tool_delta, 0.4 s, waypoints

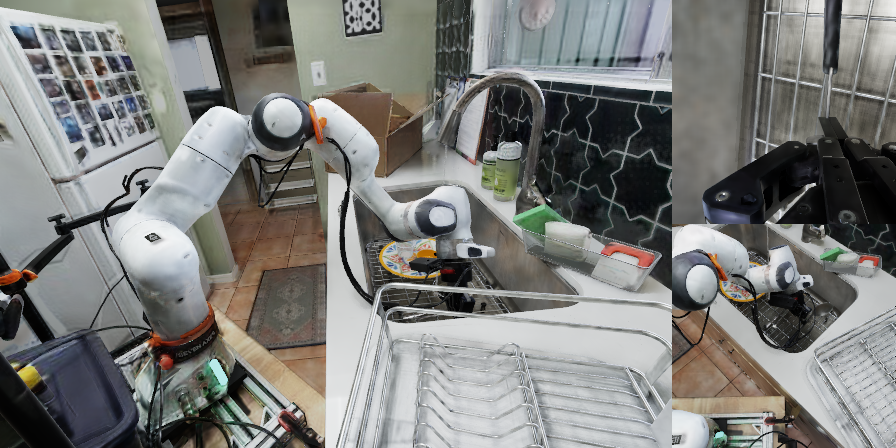R 229 616 604, -6 85 -52, -11 51 85, 2. Camera 697, -5 44 90, 99 12 0

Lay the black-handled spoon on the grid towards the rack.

R497506518498503500498
